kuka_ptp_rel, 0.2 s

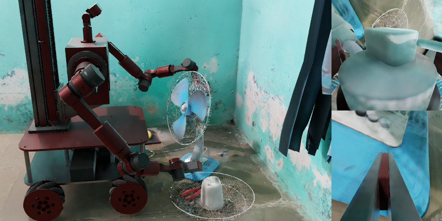R joints 128 -84 -144 -45 83 26 -79, 524 -36 44, 47 66 -59, 88 -36 29, 0. L joints -133 -82 129 -75 -69 74 -63, 616 129 349, 6 -75 -66, 43 -58 69, 92. Camera 133 -1769 1051, 13 93 -34, 99 -14 0

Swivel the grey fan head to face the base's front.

R: PTP_REL {A1 0.09, A2 -0.08, A3 -0.05, A4 0.24, A5 0.28, A6 -0.03, A7 -0.27}
